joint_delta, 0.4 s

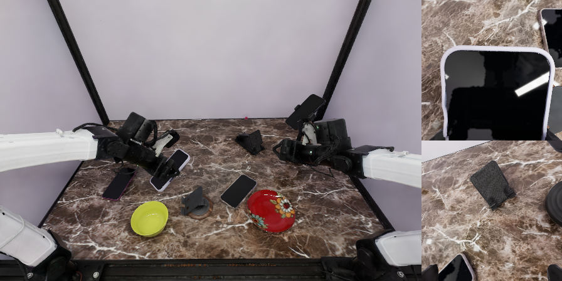R joints 23 69 36 -3 -5 23, 333 -264 145, 73 35 -58, 15 -92 -37, 95. L joints -38 85 57 -27 10 1, 279 141 127, 33 -50 -80, -70 -70 14, 77. Camera -179 -7 635, 76 1 -65, 0 -100 -2

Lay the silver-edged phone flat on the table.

L539597577365385378459
